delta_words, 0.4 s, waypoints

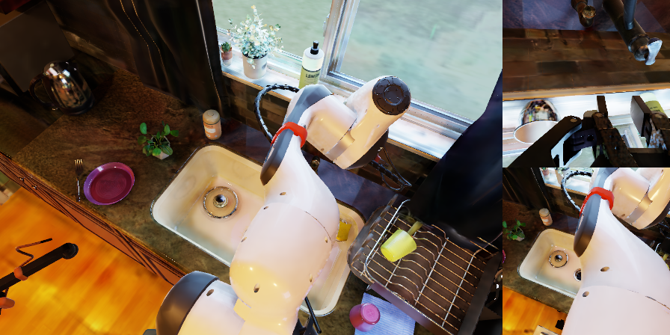R 241 675 580, 1 84 54, -91 -22 36, 30. Camera 1074, 0 84 55, 100 0 0

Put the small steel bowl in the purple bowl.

R right 182 down 19 away 58 cw 8 tipleft 1 close 1
